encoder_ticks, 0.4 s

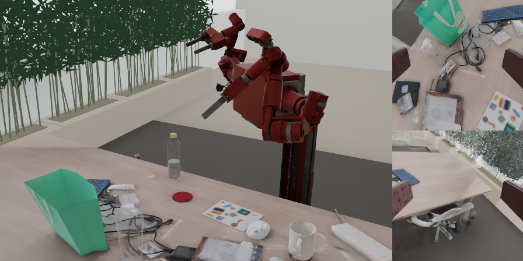R joints 147 26 -48 -114 126 100 25, 181 -478 537, 94 3 -33, 11 -96 25, 94. L joints -17 51 110 114 90 135 -34, 431 381 454, 73 -17 -67, -43 -87 -24, 94. Camera 942 1677 901, -32 -88 -34, -94 34 0
3716,2347,1504,754,3480,3191,2334,94,1852,2633,3303,3340,3073,3579,1661,94

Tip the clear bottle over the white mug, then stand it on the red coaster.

3716,2347,1504,754,3479,3191,2334,94,2051,2586,3238,3342,3032,3330,1824,94
